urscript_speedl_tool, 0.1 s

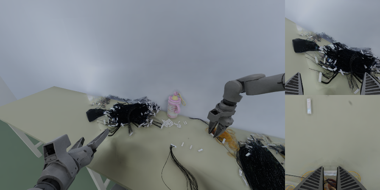R 450 552 453, 0 100 0, -33 0 94, 25. L -225 414 331, 2 36 93, 94 -33 11, 119. Base. Camera 589, 0 50 86, 100 0 0

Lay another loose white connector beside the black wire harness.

speedl(in_tool([0.055, -0.071, 0.008, 0.07, -0.06, 0.00]), a=5) # right
rq_move(211) # right
speedl(in_tool([0.000, 0.000, 0.000, 0.00, 0.00, 0.00]), a=5) # left
rq_move(3) # left
set_base([0.000, 0.000, 0.00])
